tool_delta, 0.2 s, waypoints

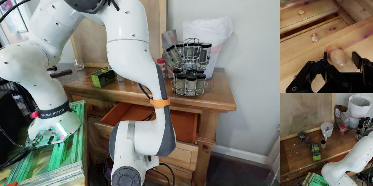R -68 532 446, -2 62 78, -81 -47 35, 59. Camera 347, -4 46 89, 100 9 0

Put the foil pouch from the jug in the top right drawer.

R499501499500500500501
